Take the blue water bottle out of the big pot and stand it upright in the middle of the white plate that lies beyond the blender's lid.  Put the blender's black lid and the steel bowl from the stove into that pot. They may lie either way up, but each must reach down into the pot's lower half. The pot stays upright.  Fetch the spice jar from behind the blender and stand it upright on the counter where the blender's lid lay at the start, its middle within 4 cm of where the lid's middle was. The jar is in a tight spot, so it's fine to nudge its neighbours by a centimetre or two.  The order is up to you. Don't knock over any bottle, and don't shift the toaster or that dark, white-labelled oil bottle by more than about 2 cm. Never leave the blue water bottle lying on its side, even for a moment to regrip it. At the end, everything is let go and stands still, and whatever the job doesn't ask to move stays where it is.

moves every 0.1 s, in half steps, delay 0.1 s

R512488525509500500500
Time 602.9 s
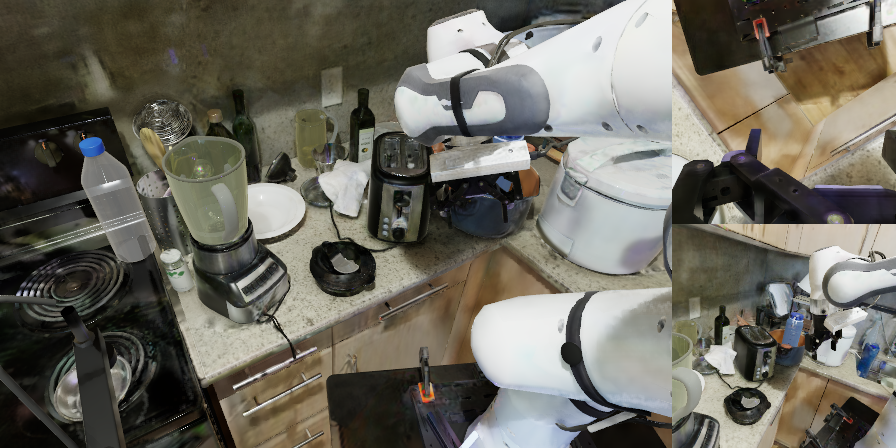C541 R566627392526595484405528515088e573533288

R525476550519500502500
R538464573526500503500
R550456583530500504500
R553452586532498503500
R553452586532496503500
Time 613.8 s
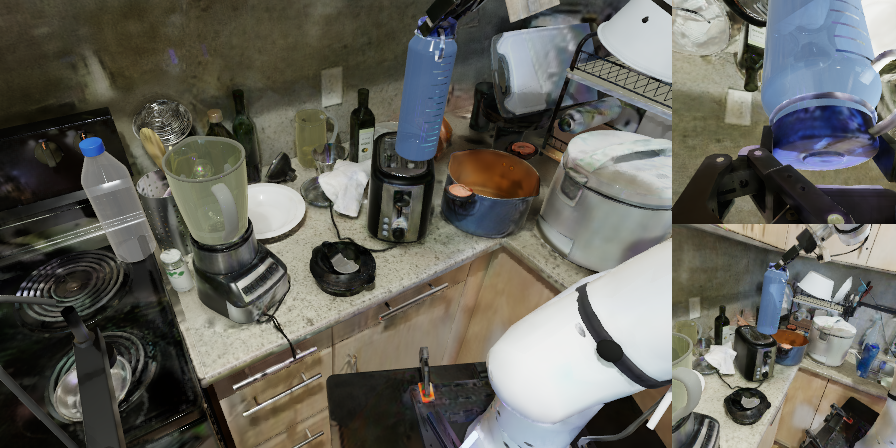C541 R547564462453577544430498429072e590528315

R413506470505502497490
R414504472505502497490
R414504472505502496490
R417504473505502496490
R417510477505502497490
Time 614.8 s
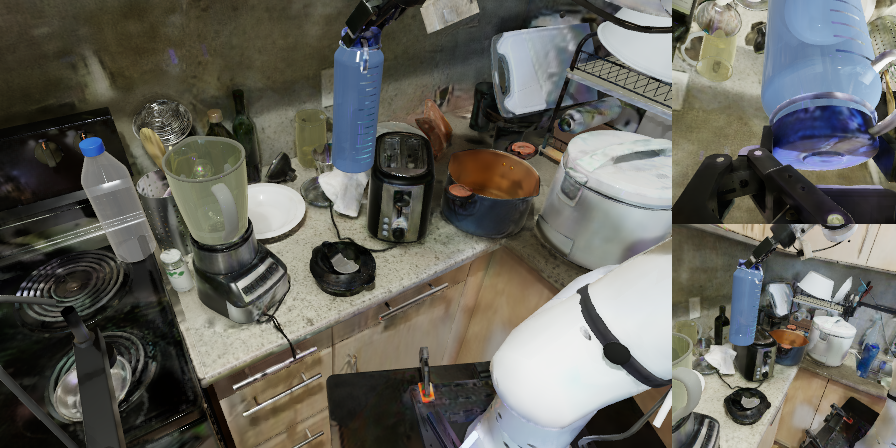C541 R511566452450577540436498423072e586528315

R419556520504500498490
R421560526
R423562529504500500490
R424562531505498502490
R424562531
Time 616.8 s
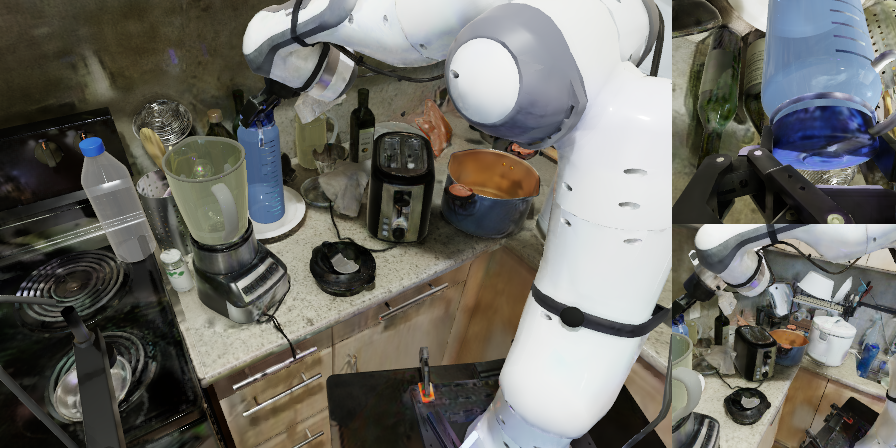C541 R457613466446578532448498415072e552534349

R483524521505502502490
R491514518
R492512517
R497512517505504502490
R496514515505504502490
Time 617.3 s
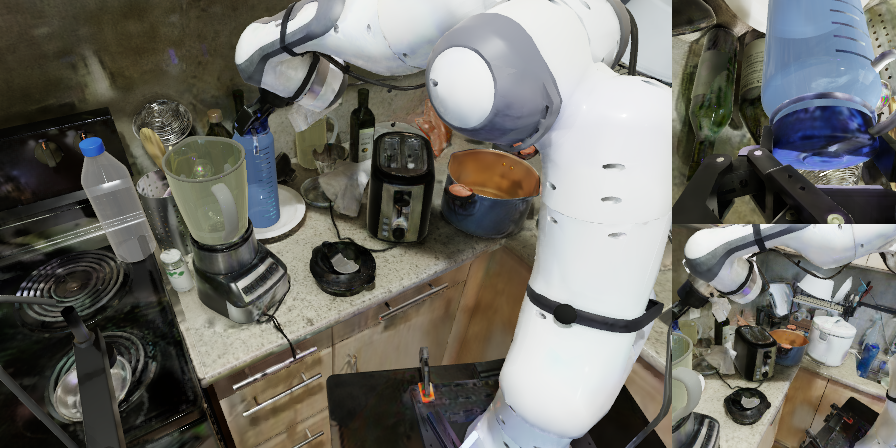C541 R454617467445578531448498414072e548537351

R496516515504504500490
R496518515
R498514514
R500508513505502502490
R501504513505502502490
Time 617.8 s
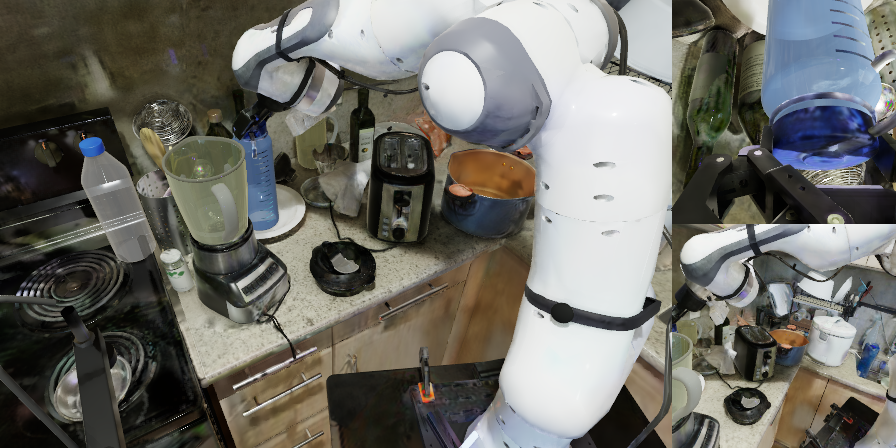C541 R453620468446578532448498415072e547538353

R503504512
R505504511
R505504511
R506504508
R504504505
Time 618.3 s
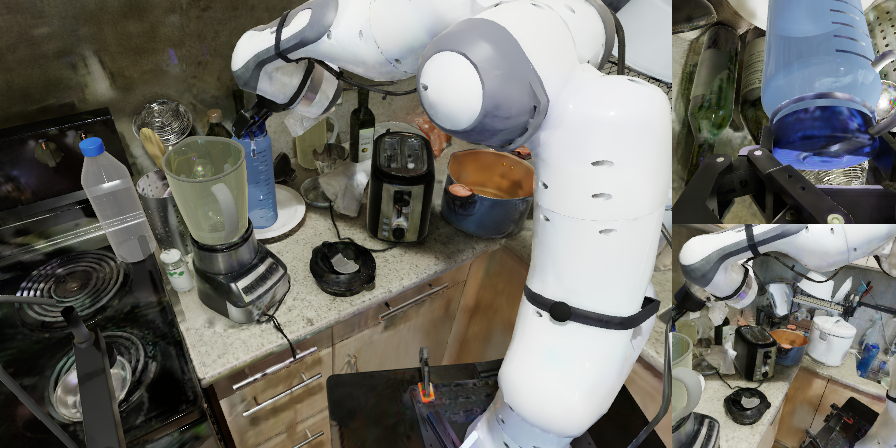C541 R452620469445577533448499415072e547538353

R504504500
R504504498
R503504496
R503504496
R503504496
R503504496
R503504496
R503504496
R503504496
R503504496
R503504496499500498516
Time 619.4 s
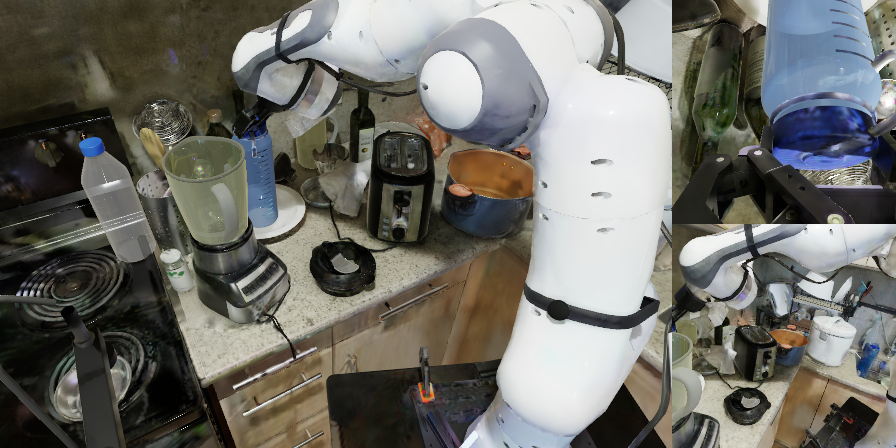C541 R453620470445576534447500415072e547538354

R503504496499500498516
R503504496499500498516
R503500496500500500510
R500494500
R498492501
